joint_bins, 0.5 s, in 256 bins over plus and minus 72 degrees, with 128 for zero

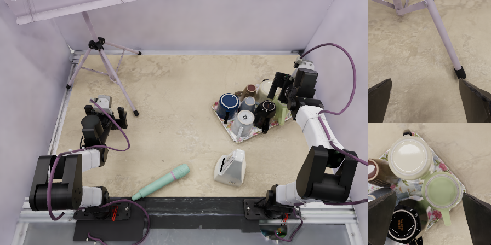R joints -9 83 58 -12 2 5, 404 -374 157, 77 -17 -61, -25 -97 -4, 86. L joints 2 78 16 48 6 1, 361 295 92, 96 -8 -26, -8 -100 1, 86. Camera -152 18 966, 47 -1 -88, 0 -100 0

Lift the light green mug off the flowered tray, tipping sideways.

125 142 149 102 128 130 255 128 128 128 128 128 128 255
